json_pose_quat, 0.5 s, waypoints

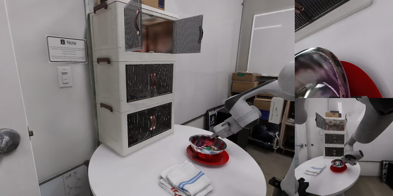R 425 -285 81, 61 48 -63, 12 -84 -52, 9. Camera 42 605 532, 71 -66 -23, -68 -73 -1
{"arm": {"position": [0.425, -0.285, 0.081], "rotation": [0.277, -0.903, 0.037, -0.327], "gripper": 0.009}}

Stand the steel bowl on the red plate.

{"arm": {"position": [0.425, -0.285, 0.073], "rotation": [0.276, -0.903, 0.039, -0.328], "gripper": 0.043}}
